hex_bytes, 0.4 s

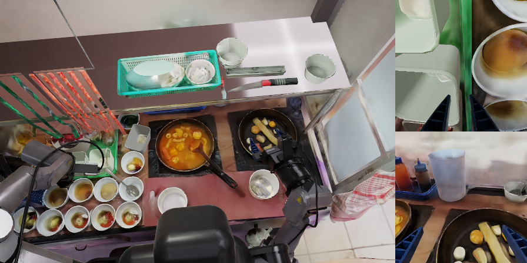R 229 941 408, -35 31 88, 93 5 36, 101. L -505 1015 289, -19 97 12, 5 14 -99, 23. Camera 1089, -2 91 41, 100 2 0

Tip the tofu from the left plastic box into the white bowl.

80080080080080080000084A80080C8036BF7FFC43
